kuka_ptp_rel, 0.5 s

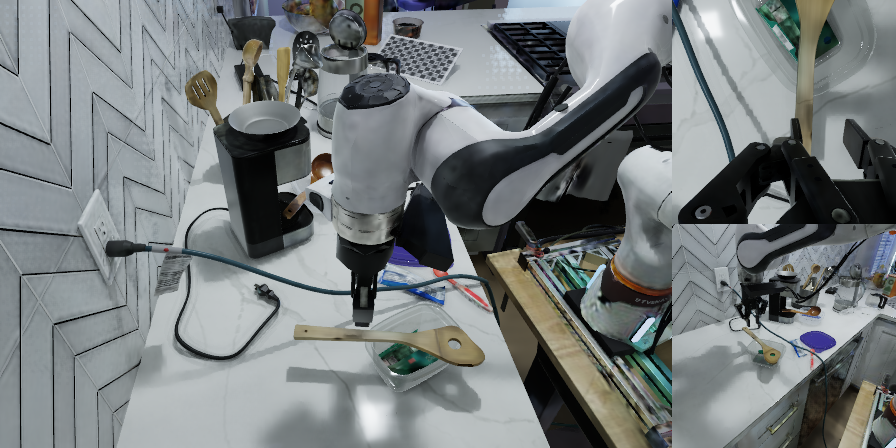R joints 5 8 3 -103 0 113 23, 604 80 149, -1 1 -100, 27 96 1, 39. Camera 730 491 688, -15 -74 -66, -98 21 0

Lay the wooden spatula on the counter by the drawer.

PTP_REL {A1 0.36, A2 -2.92, A3 0.29, A4 -3.64, A5 0.13, A6 0.74, A7 0.61}
GRIP(40.1)
